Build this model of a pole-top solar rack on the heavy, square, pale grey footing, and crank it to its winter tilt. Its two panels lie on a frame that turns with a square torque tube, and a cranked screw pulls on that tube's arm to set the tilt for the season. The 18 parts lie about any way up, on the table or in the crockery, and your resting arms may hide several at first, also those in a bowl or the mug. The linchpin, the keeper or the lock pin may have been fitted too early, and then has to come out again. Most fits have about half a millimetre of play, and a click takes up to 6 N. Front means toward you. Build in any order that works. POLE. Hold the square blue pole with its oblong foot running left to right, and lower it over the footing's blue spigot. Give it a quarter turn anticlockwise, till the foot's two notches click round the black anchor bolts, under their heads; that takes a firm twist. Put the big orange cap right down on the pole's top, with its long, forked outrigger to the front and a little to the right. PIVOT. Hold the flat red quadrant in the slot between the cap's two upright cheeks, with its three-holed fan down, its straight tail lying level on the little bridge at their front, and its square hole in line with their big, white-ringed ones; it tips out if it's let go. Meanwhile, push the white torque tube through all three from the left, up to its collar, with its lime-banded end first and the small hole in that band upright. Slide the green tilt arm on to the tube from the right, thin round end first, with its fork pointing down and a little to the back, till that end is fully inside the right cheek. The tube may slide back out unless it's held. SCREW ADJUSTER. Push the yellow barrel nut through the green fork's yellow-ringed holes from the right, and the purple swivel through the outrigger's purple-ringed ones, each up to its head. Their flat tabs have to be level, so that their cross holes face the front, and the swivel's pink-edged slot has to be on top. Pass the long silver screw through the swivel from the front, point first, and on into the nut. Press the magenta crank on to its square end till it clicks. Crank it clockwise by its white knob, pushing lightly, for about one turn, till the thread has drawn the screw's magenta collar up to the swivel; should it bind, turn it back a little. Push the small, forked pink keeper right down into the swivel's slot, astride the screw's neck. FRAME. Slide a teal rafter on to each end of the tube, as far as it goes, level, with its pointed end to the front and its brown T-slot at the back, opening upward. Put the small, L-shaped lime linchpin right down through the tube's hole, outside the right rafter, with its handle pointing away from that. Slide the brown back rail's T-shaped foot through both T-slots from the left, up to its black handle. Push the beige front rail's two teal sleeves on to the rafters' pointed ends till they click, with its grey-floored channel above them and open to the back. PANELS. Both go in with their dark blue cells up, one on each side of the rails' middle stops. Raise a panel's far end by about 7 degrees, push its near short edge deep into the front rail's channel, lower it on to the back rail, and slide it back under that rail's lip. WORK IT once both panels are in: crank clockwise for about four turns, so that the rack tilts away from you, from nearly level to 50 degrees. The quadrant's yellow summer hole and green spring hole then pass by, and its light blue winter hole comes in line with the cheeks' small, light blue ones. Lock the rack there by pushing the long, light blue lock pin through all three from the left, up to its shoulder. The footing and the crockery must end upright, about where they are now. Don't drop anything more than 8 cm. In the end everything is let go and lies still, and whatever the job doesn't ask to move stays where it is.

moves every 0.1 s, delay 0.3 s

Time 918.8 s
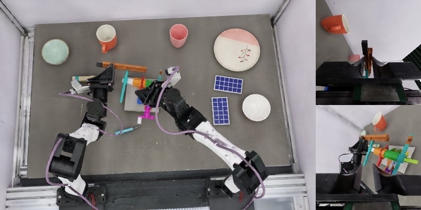C575 R480802344435535567564573523033 L451810372500493600505400493025

L519501494500508500490
L519501494500508500490
L519501495499508500490
L519501495499507500490
L519501495500507500490
L516502495499506500490
L513502495499505500490
L512502496498504500490
L510502496498503500490
L508502496498501500490
L506502496498501499490
L504502496497500499490
